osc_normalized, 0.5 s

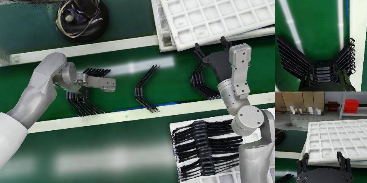R 573 -242 219, 97 11 -23, 12 -99 1, 72. L 514 194 42, 0 -1 -100, -100 10 0, 49. Camera 295 -39 863, 24 5 -97, -11 -99 -8

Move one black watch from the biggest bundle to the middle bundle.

[0.000, 0.000, 0.000, 0.000, 0.000, 0.000, -1.00, -0.001, -0.001, -0.011, 0.003, -0.002, -0.001, -0.02]
